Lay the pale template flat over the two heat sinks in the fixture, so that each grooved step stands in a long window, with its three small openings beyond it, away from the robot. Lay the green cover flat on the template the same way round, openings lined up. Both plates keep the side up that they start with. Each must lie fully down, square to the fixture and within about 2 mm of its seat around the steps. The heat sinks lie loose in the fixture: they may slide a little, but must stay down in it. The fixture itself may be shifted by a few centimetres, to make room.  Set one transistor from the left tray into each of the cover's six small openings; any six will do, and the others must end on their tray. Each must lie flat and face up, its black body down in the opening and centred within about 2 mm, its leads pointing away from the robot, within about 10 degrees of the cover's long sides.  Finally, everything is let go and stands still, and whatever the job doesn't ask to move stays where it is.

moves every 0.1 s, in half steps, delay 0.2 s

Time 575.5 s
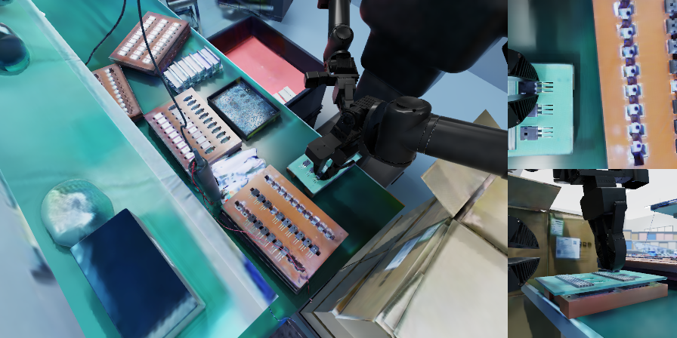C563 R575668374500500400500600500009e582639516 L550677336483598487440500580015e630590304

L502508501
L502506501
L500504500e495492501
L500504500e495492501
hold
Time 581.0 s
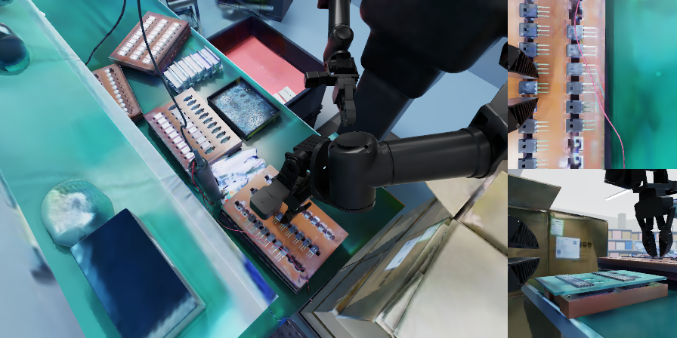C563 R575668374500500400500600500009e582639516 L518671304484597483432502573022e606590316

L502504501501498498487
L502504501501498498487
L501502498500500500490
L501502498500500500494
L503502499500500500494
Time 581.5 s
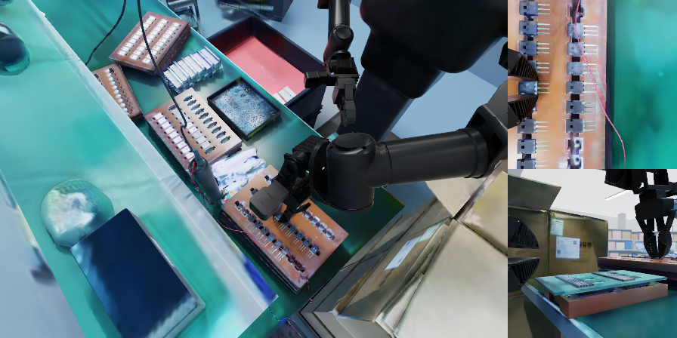C563 R575668374500500400500600500009e582639516 L518672304485597483432502573015e605590317

L503502499500500500494
hold
hold
hold
hold
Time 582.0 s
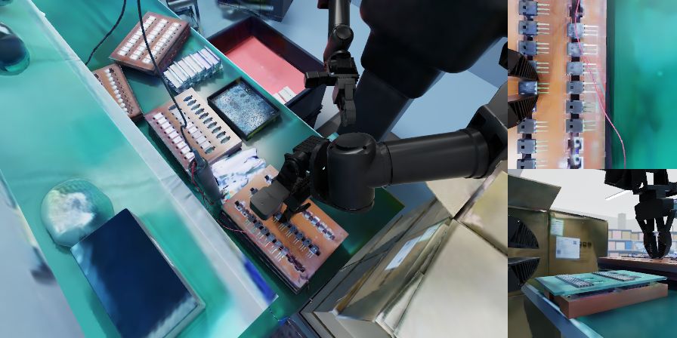C563 R575668374500500400500600500009e582639516 L519672304485597483432502573015e606590316

L500500500
L500498500
L500494500
L500490500
L501482503
L501474505
L508476518
L514480527
L526486546
L532490559502504501490
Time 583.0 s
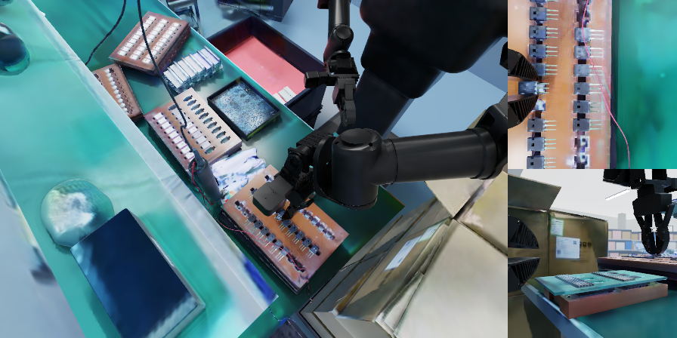C563 R575668374500500400500600500009e582639516 L522669307486597483431503573015e609589314

L528492554
L529492552501504503490
L535494555501504503490
L533496554
L533498554500504500490
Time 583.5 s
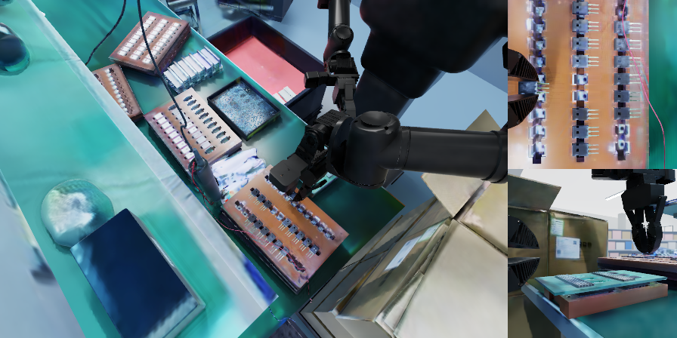C563 R575668374500500400500600500009e582639516 L530668320484597484433501574015e618589309

L535498558500504500490
L533498554502506501490
L533500554
L536502556502504501490
L533504554e507484497
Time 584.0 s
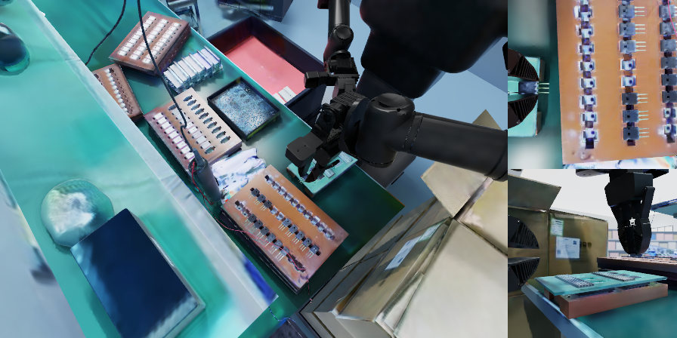C563 R575668374500500400500600500009e582639516 L539669333484598485435501576015e623590306

L533504550500504500490e504480498
L536502554
L534504553499504502490
L531506549502506501490
L530506543e495486501
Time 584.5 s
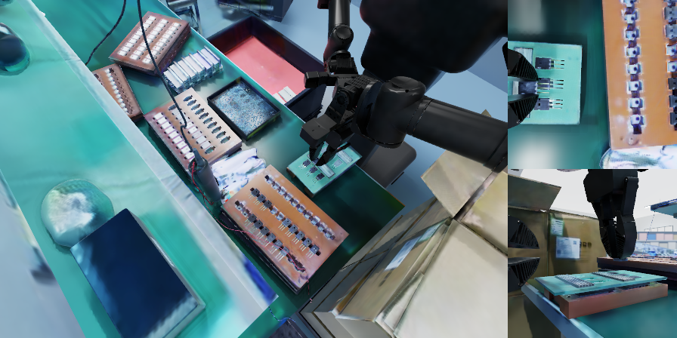C563 R575668374500500400500600500009e582639516 L548671347483598486438500578015e625589306

L526504539e491480504
L513498522
L509500517
L508504518
L510506522e487486506
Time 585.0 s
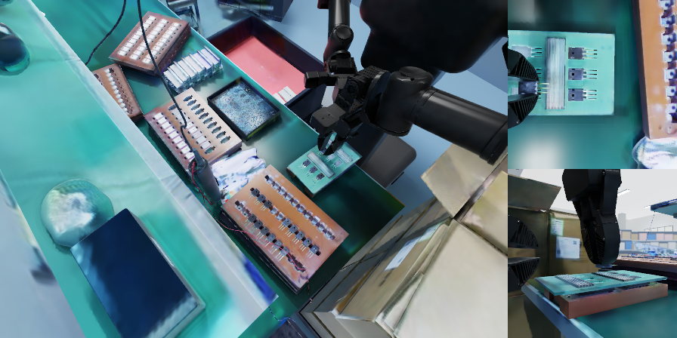C563 R575668374500500400500600500009e582639516 L554672354483598487439500579015e624588306

L507504516e488478505
L503502507
L501504505
L500506507
L500506507
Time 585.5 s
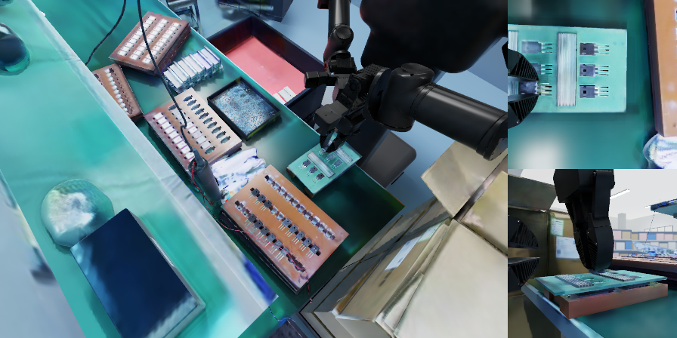C563 R575668374500500400500600500009e582639516 L556674358483598487439500579015e622587307

L500508504e490488506
L497510505e488486505
L497504501
hold
L494496499
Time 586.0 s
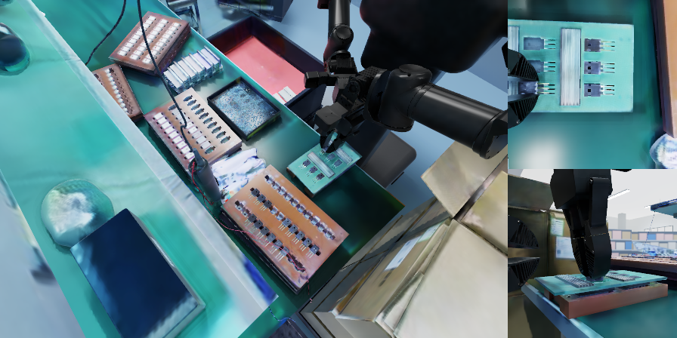C563 R575668374500500400500600500009e582639516 L557677359484598487439500579015e621586307

L494494499
L496496500
L496496500
L497498501
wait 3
L497502501
L497504501
L500504500
L502506501
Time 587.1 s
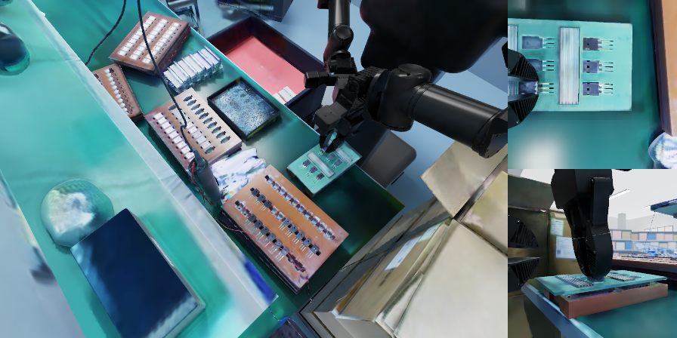C563 R575668374500500400500600500009e582639516 L556677359483598487439500580015e621586307

L502506501
L503508499
L501506498
L503504499e497492501
L503504499e497492501
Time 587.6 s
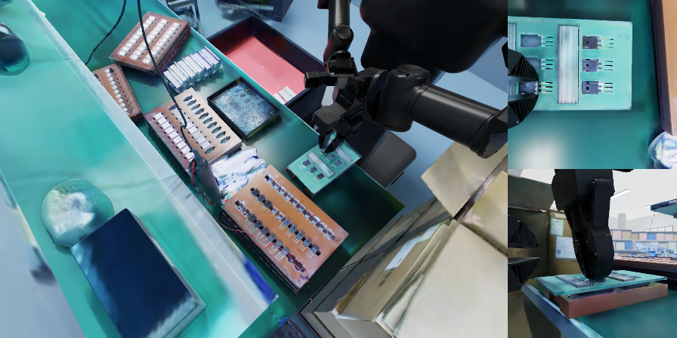C563 R575668374500500400500600500009e582639516 L556677359483598487439500580015e620586307

L503504499
L503504499
L503504499
L503504499
hold
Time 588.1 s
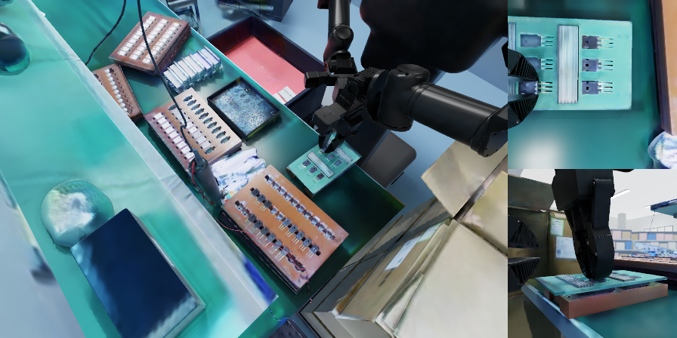C563 R575668374500500400500600500009e582639516 L556678359483598487439500579015e620585308

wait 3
L500498500
L500498500500502500514
L500498500500502500508
L500498500500500500506
hold
hold
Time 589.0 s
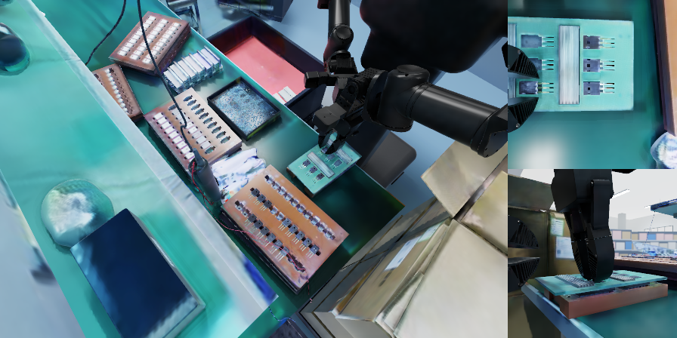C563 R575668374500500400500600500009e582639516 L556678359483598487440500580022e620585308

hold
L501494498
L500490500
L498482496
L497478493
L488478477
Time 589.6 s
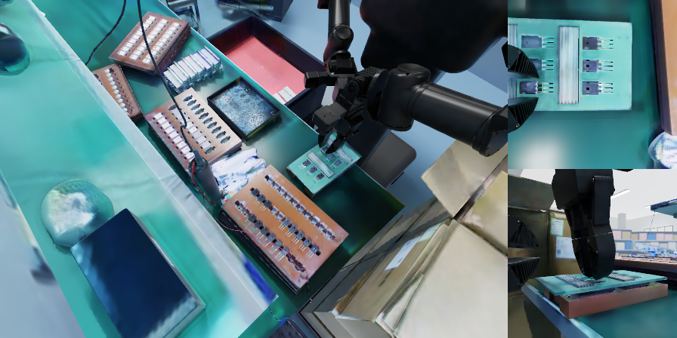C563 R575668374500500400500600500009e582639516 L556676359483598488440500580022e621584307

L481480465
L469482447
L464484439499496502500
L467488443499494502500
L467488446
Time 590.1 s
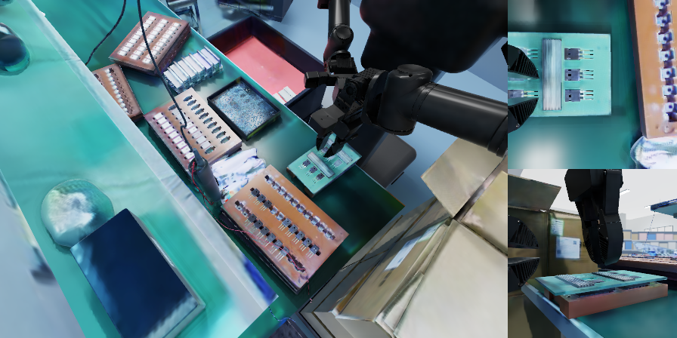C563 R575668374500500400500600500009e582639516 L551672350483598487440500580022e623581307

L464488439497496501500
L466486440497494501500
L467488446e501510498
L465488442500496500500e498514499
L468492444500494500500
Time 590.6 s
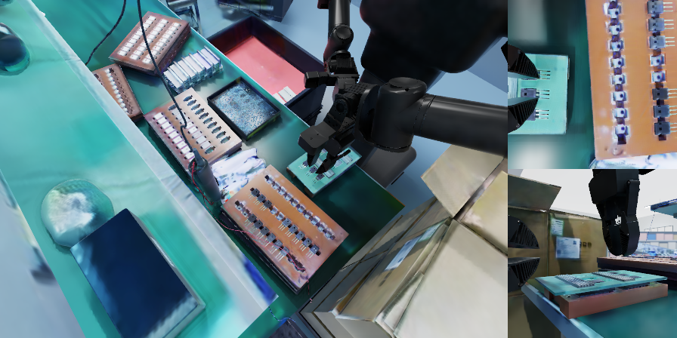C563 R575668374500500400500600500009e582639516 L543668336484598486438501578022e624579307

L468494441499494502500
L465496442
L468496444498496499500
L468498444498494499500
L464500439e478520510
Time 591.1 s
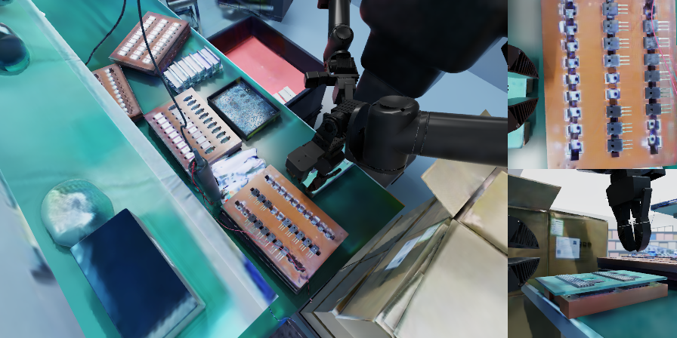C563 R575668374500500400500600500009e582639516 L535667322484598485435501576022e621581307

L469502442e480524507
L471504450500496500500
L471502455500496500500
L474500457
L487502476
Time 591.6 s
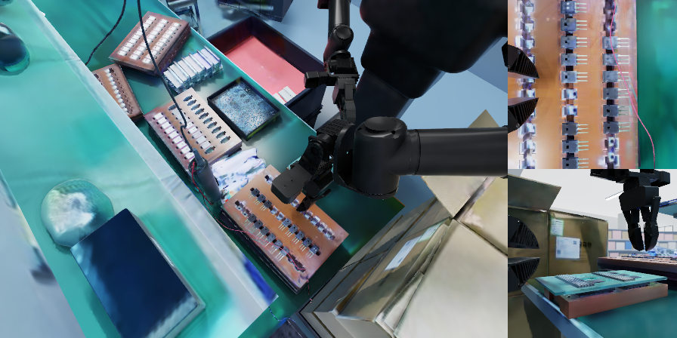C563 R575668374500500400500600500009e582639516 L528667308484597484433501574022e616583310

L490504482
L490506482
L490506478e487518506
L493506484e492518505
L493508491
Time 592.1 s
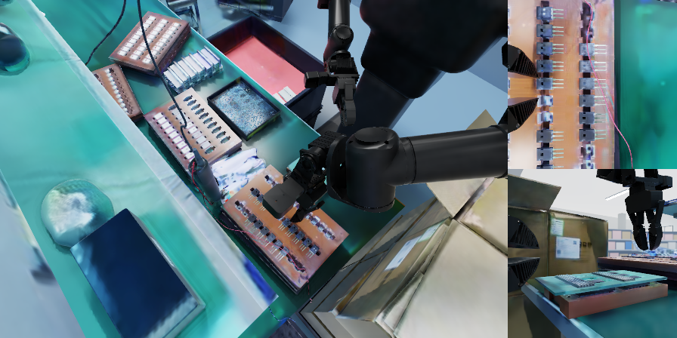C563 R575668374500500400500600500009e582639516 L524667302485597483433502574022e612584312

L492508493
L495510492
L496508495
L498512496
L498514499
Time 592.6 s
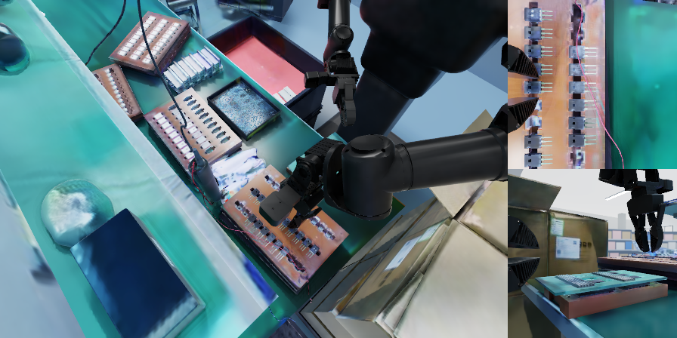C563 R575668374500500400500600500009e582639516 L523668300485597484432502574022e610586313

L501512498
L500506500
hold
L501504503
L501504503
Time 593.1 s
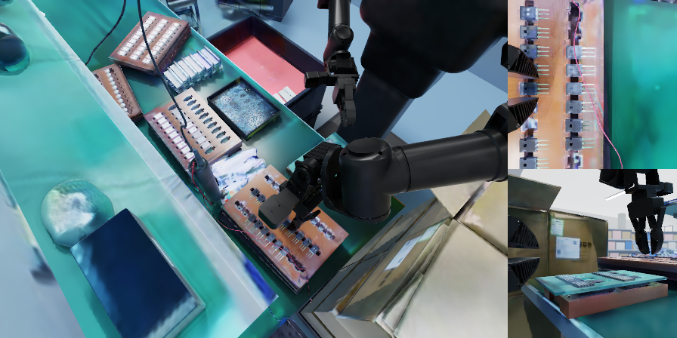C563 R575668374500500400500600500009e582639516 L523670299485597484432502574022e609587314

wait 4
L499504502
L499508502
L502508501
L501508498500498500500
L501506498
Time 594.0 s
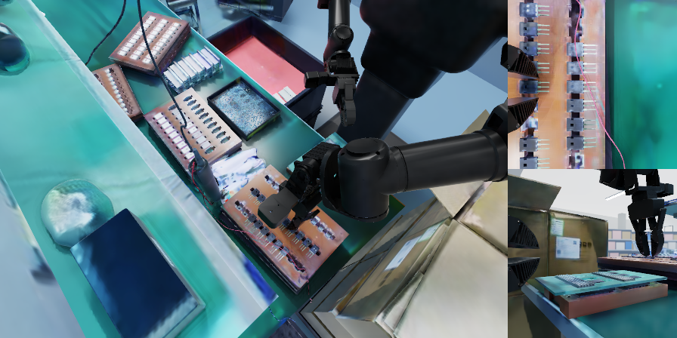C563 R575668374500500400500600500009e582639516 L523671300485597484432502574022e609588314

L501506498
L501502498500498500487
L501500498500498500487
L501500498500500500490
L500500500500500500494
